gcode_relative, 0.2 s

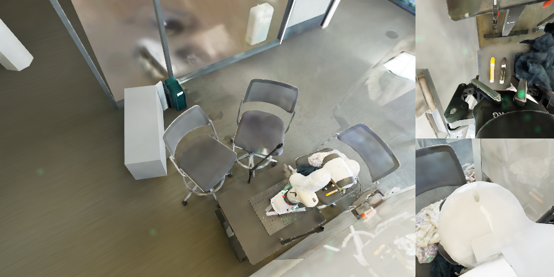R 409 -81 96, -3 -21 -98, 3 98 -21, 88. Camera -826 -131 1980, 20 44 -87, 91 -42 0

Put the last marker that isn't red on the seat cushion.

G91 G1 X0.4 Y0.1 Z0.0 A0.0 B0.0 C0.0 S87.7
